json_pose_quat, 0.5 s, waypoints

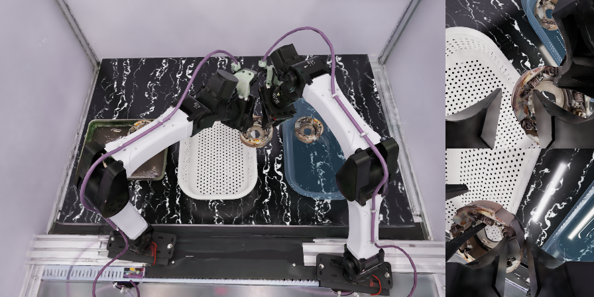R 346 -31 198, 14 40 -91, 46 -84 -30, 23. L 351 35 203, 57 -50 -65, -50 -84 21, 41. Camera -161 -2 973, 47 10 -88, 13 -99 -4
{"right": {"position": [0.346, -0.031, 0.198], "rotation": [0.184, -0.952, -0.218, -0.113], "gripper": 0.023}, "left": {"position": [0.351, 0.035, 0.203], "rotation": [0.199, 0.887, -0.198, 0.367], "gripper": 0.041}}

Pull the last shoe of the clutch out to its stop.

{"right": {"position": [0.346, -0.031, 0.197], "rotation": [0.182, -0.952, -0.219, -0.112], "gripper": 0.000}, "left": {"position": [0.347, 0.035, 0.203], "rotation": [0.194, 0.890, -0.184, 0.370], "gripper": 0.000}}
